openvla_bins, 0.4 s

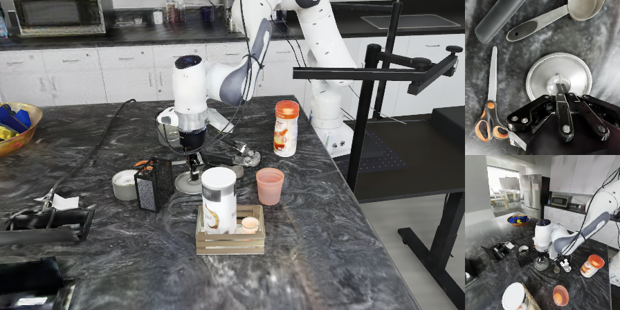R -111 61 1190, 0 86 51, 45 45 -77, 3. Camera 685, -1 -86 -51

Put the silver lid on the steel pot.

117 84 130 128 93 107 0
